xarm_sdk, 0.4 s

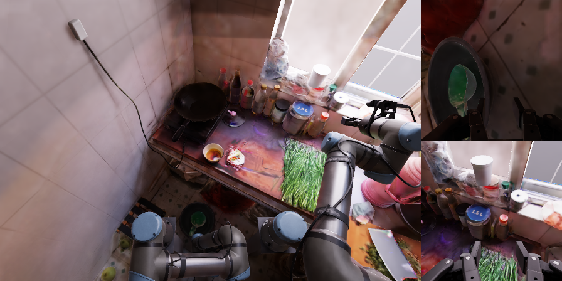R 380 -553 1141, 75 -9 -66, -11 -99 1, 53. L 40 46 116, 59 13 -79, -72 -36 -60, 44. Camera -157 40 1809, 54 -1 -84, 0 -100 1
right.set_servo_cartesian([379.7, -553.2, 1141.4, 179.5, -49.0, -6.2])
right.set_gripper_position(516)
left.set_servo_cartesian([39.7, 46.0, 116.0, -143.0, -6.7, -68.8])
left.set_gripper_position(430)

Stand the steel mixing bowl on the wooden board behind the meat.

right.set_servo_cartesian([379.7, -553.1, 1141.5, 179.5, -49.1, -6.2])
right.set_gripper_position(510)
left.set_servo_cartesian([62.3, 51.5, 117.8, -141.9, -7.7, -64.9])
